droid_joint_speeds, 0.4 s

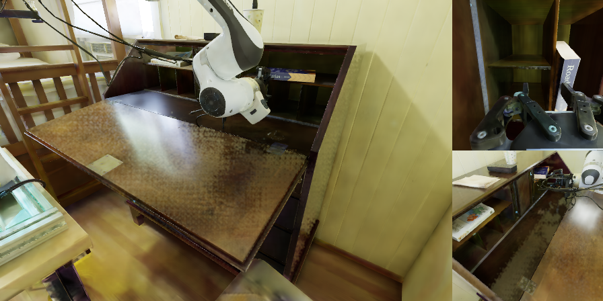R joints -21 44 -18 -101 139 114 -57, 720 -369 115, 100 4 -8, 8 1 100, 58. Camera -9 -693 285, 72 50 -47, 57 -82 1

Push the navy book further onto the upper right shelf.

[0.01, 0.18, 0.06, 0.36, 0.03, 0.20, 0.07, 0.35]
